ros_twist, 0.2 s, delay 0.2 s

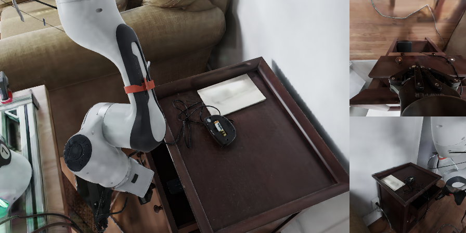R 336 -71 189, 36 2 -93, 1 100 3, 0. Camera 303 -386 1026, 18 52 -83, 95 -32 0

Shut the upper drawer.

twist: {linear: {x: 0.069, y: 0.001, z: -0.012}, angular: {x: -0.02, y: -0.12, z: 0.00}}
gripper: {position: 0.000}
